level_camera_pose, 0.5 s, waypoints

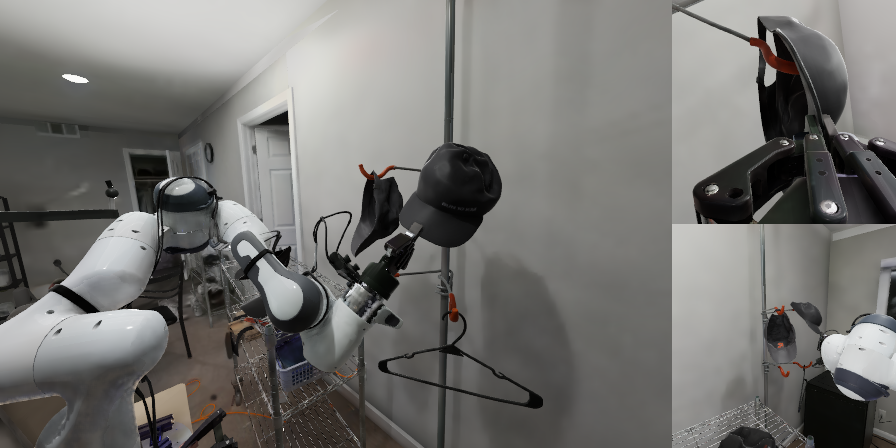R 173 100 515, 65 -72 25, -36 -57 -74, 7. Camera 444, -1 15 99, 100 4 0
R543525379565428525464443426007

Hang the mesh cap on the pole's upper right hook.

R544526378564427524463443426000
